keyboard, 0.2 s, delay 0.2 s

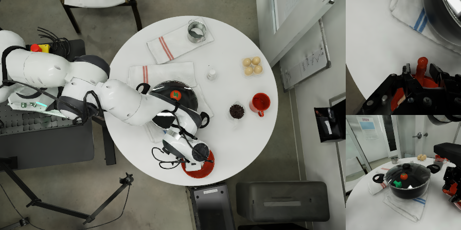R 50 1375 105, -17 98 13, 62 0 79, 40. Camera 1444, 0 98 19, 100 0 0

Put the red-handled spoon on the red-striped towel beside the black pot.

> x1
